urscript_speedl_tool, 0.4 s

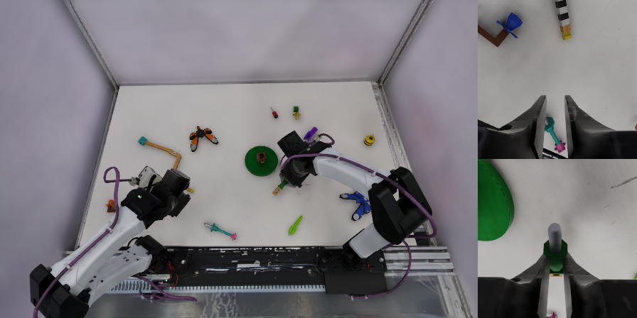R 135 908 408, -2 95 30, 74 22 -64, 15. L -205 861 321, -8 85 52, 65 -35 68, 19. Camera 968, -3 88 48, 100 3 0

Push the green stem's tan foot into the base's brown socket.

speedl(in_tool([0.015, -0.065, -0.010, 0.27, 0.44, -0.45]), a=5) # right
rq_move(255) # right
speedl(in_tool([-0.042, 0.070, -0.037, -0.44, 0.28, 0.49]), a=5) # left
rq_move(202) # left
